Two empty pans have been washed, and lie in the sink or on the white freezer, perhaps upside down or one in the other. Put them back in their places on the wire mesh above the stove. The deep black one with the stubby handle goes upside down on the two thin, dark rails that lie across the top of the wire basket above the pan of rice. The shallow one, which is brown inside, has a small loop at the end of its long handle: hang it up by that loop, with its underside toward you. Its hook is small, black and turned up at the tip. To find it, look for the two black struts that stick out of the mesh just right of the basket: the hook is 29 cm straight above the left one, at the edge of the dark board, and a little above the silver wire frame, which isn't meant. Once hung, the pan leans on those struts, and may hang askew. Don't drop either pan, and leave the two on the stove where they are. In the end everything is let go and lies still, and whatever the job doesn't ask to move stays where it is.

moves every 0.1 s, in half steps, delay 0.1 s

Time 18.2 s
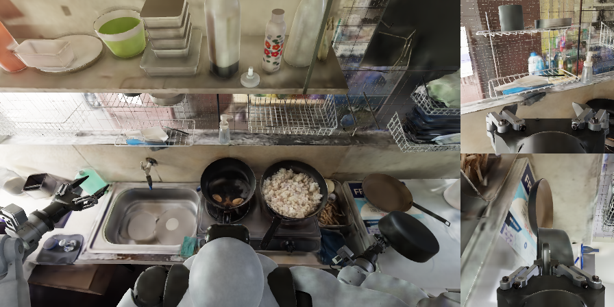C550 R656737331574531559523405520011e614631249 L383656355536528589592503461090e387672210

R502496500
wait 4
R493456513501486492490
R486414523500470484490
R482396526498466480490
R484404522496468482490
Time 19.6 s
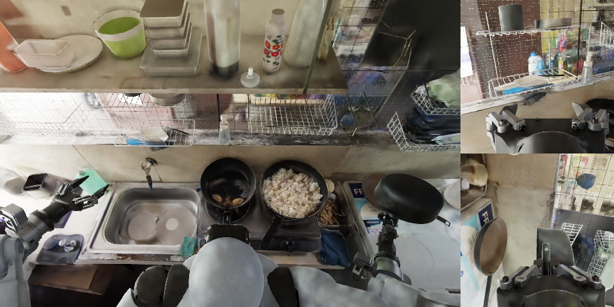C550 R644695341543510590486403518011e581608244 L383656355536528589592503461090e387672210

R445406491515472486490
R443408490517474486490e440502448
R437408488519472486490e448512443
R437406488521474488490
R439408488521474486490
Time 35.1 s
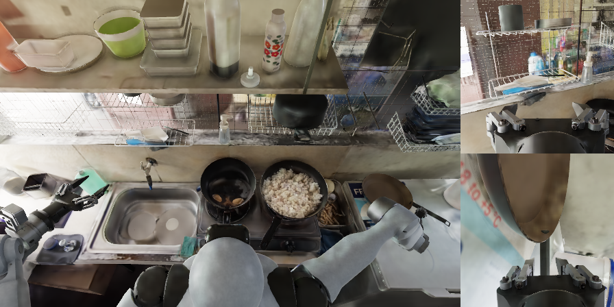C550 R733757374572536559518408534036e620661319 L383656355536528589592503461090e387672210

R522506516
R515504513
R511504507
R511504505
R511504505
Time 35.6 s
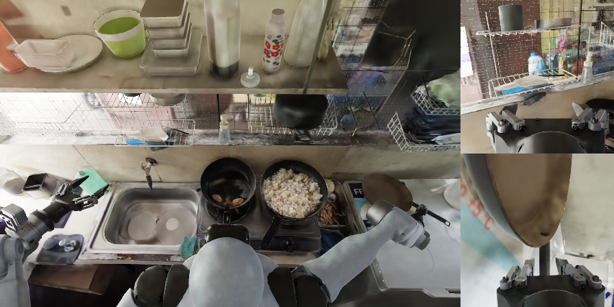C550 R737759377572535560518407533036e621666319 L383656355536528589592503461090e387672210

R511504507
R509504507
R511504505
R508502503
R504500502500500500464
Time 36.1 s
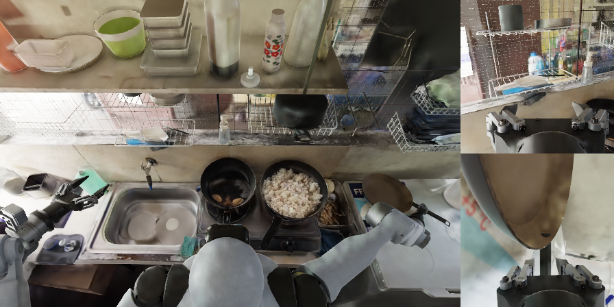C550 R739760379572535560518407533036e622669319 L383656355536528589592503461090e387672210

R500500500500500500464
R500500498500500500477
R500498500502500500483
R500498500502500500483
R502498500500500500483
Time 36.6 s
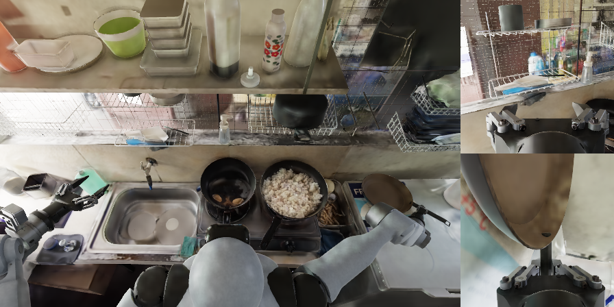C550 R739760379572536560518407533017e622669319 L383656355536528589592503461090e387672210

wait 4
R500472502500500482490
R500446504501498466490
R495442507498496464490
R494444505498494464490 Le510482495
R494444501496494462490 Le512480495
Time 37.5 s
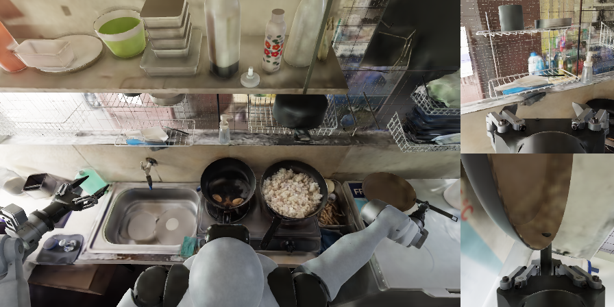C550 R739747380577515562493406532017e620669322 L383656355536528589592504461090e388672209

R494448501496494462490
R492448503496490464490
R494446505496490464490
R494444505494490462490
R493446507494488462490
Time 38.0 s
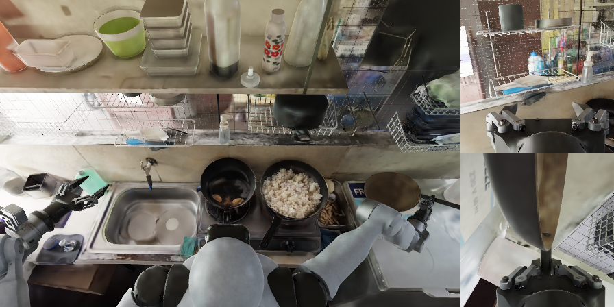C550 R737731380573490567459415533017e619674325 L383656355536528589592503461090e389670209

R493450507494488464490
R494450503492488465490
R492446501488490463490
R492444503484494465490
R489444507481498468490
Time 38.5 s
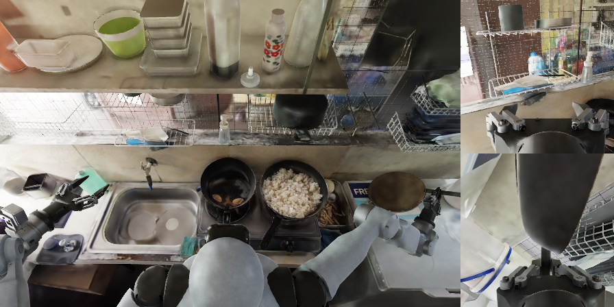C550 R734717382561475575431435534016e618678326 L383656355536528589592503461090e389669209

R483440514479500468490
R481442516479498468490
R483446512477500468490
R483452510477500468490
R479454514479500468490e485480516
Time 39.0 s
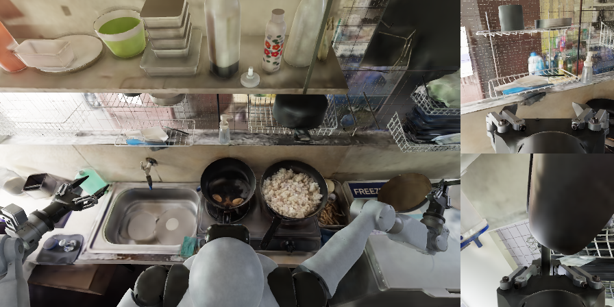C550 R729702386552474582415470544015e613671331 L383656355536528589592503461090e389669209

R471454509475500472490
R460446504472500477490
R451444491475498488490
R450446479478500500490
R451448473476502504490
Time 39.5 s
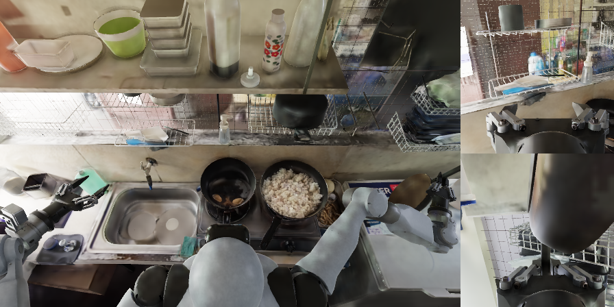C550 R719693385548487587412489547015e605662337 L383656355536528589592503461090e389669209

R470462483486502501490
R470462481488502503490
R457460476480502506490
R447442477478500504490e440430508
R468460481488500503490e465440493
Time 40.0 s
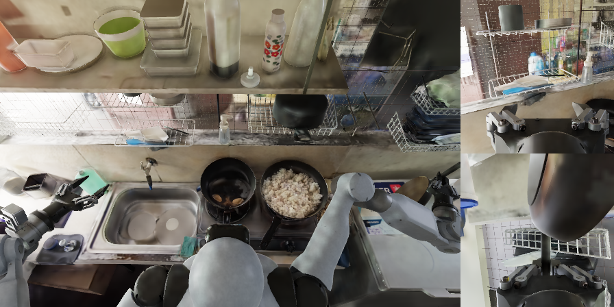C550 R707685381547507588412494548014e592650342 L383656355536528589592503461090e389669209

R472456477492502503490
R456458478482500506490
R446442479480500504490e437438496
R466458483488500501490e460440482
R466456485494498503490
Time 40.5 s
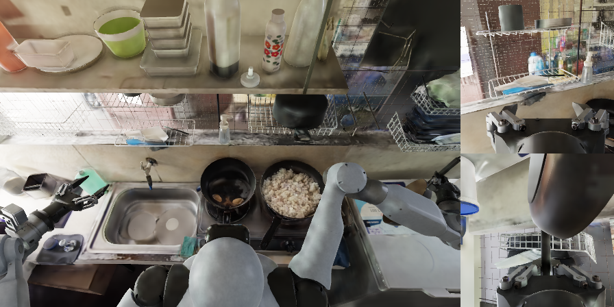C550 R698676376546521586412496548014e580637341 L383656355536528589592503461090e389669209

R450460483488496503490
R440448484486494501490e445438475
R463462488492496501490e464436463
R463456492500494500490
R445464491494490503490
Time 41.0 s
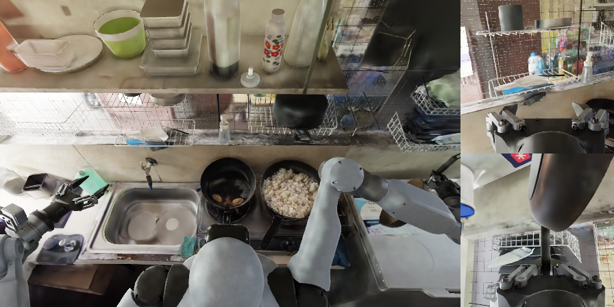C550 R686670372541532586410497544014e571625336 L383656355536528589592503461090e389669209

R435456490494488503490e453440456
R461464492496494500490e467438447
R458462498502490500490
R438470500500484500490
R431466495502482500490e466448439
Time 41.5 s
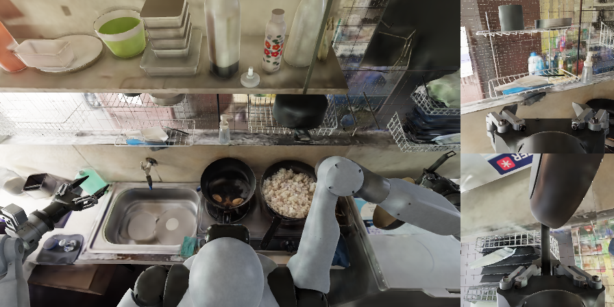C550 R671664370530537588406496534014e564615328 L383656355536528589592503461090e389669209

R457472496502490500490e475446432
R454468503508488499490
R434474507506480499490
R428474503506478501490e484458425
R456478502506486499490e490458421
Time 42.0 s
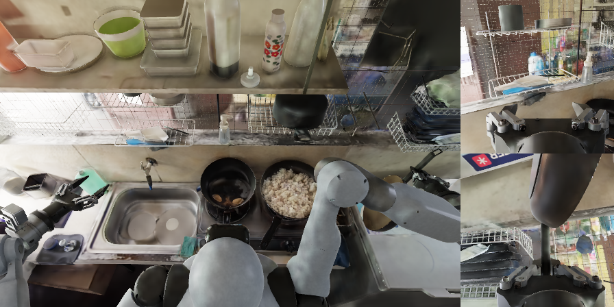C550 R655660369515536592402494518014e560606314 L383656355536528589592503461090e389669209

R452470505512484499490
R436476506510478499490
R426478505510476501490e494472422
R456482504506486499490e496472420
R454474505510486501490
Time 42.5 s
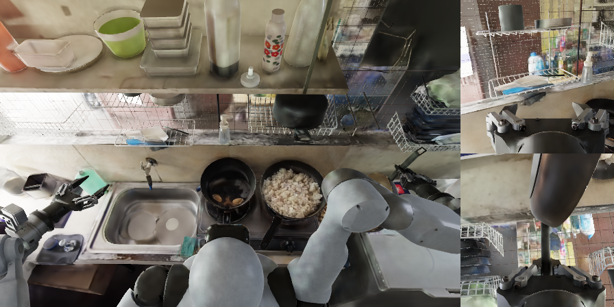C550 R641656370499530595400493502014e559599297 L383656355536528589592503461090e389669209

R438478504510480501490
R426480503510476501490e502486423
R458484502506486499490e506486419
R458474504510486501490 L517496524504508500465
R440476506510480501490 L533494549508514499465
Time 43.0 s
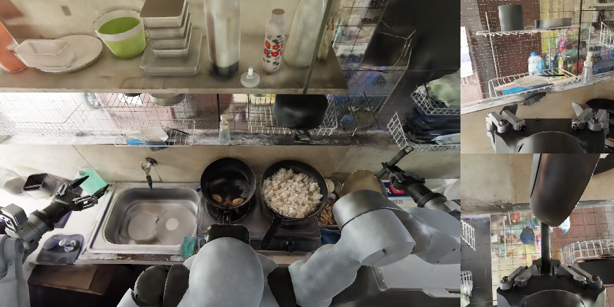C550 R629654370485525596401492487014e560596283 L384656356538527589591504460080e387670211

R426480505510476501490e511498429 L542496560510518499476
R456486502506486499490e515500424 L526498538506512499494
R454476503510484501490 L524498538506510497500e456530545
R438476504510478501490 L531492551510514499500e446540560
R426480505510476501490e520508436 L544492558510518499500
